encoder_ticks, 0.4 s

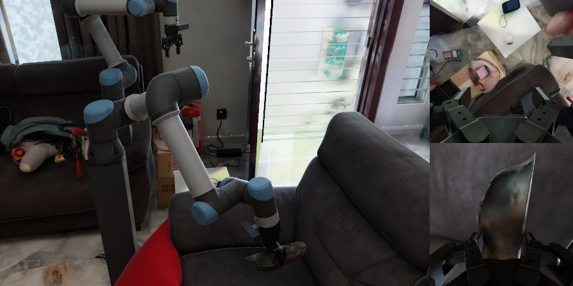R joints -234 -27 79 -154 -83 115, 589 -773 592, 22 -10 -97, -19 97 -14, 51. L joints -204 -116 115 -90 -90 17, 336 245 1064, 1 -1 -100, -65 -76 0, 85. Camera 238 -1575 1467, 15 88 -46, 98 -17 0
-610,1735,2948,296,1100,3360,51,-276,725,3359,1024,1019,2237,85

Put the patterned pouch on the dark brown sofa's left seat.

-716,1816,2879,290,1096,3372,11,-276,725,3359,1024,1019,2237,85
